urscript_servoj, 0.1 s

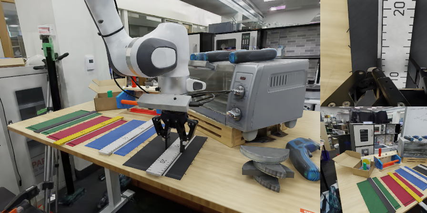R joints -12 15 -4 -138 3 153 -25, 473 -139 15, -1 1 -100, -8 100 1, 40. Camera -16 -410 305, 81 52 -28, 53 -85 -5
servoj([-0.2178, 0.2651, -0.0611, -2.4060, 0.0504, 2.6659, -0.4282])
rq_move(135)

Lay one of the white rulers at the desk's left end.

servoj([-0.1786, 0.1451, -0.0591, -2.4264, 0.0150, 2.5784, -0.3591])
rq_move(255)
